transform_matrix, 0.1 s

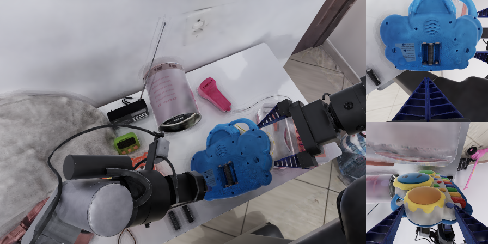R 263 -48 162, 15 69 -71, -98 21 0, 88. L 232 117 158, -8 -70 -71, -14 -70 70, 3. Camera 186 199 746, 33 -15 -93, -42 -91 0
right matrix: -0.152 -0.977 0.148 0.263 -0.690 0.212 0.692 -0.048 -0.708 0.003 -0.707 0.162; gripper: 0.088
left matrix: 0.987 -0.138 -0.081 0.232 -0.155 -0.700 -0.697 0.117 0.040 0.700 -0.713 0.158; gripper: 0.003

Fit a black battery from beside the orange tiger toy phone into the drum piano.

right matrix: -0.151 -0.977 0.148 0.263 -0.691 0.211 0.691 -0.048 -0.707 0.002 -0.708 0.162; gripper: 0.047
left matrix: 0.989 -0.097 -0.115 0.223 -0.148 -0.773 -0.617 0.127 -0.029 0.627 -0.779 0.134; gripper: 0.002
